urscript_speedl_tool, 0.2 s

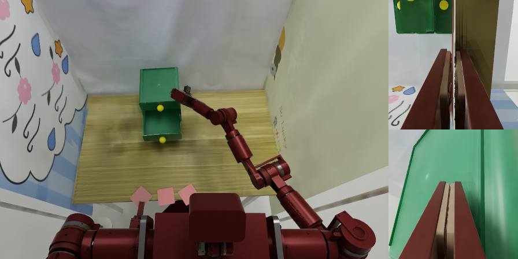R -76 1080 652, -62 41 66, 63 77 11, 0. L -228 1311 180, 12 0 99, 0 100 0, 1. Camera 1313, 1 92 40, 100 -1 0

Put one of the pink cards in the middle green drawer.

speedl(in_tool([0.000, 0.000, 0.000, 0.00, 0.00, 0.00]), a=5) # right
rq_move(255) # right
speedl(in_tool([0.002, -0.009, 0.005, 0.03, 0.01, -0.02]), a=5) # left
rq_move(255) # left
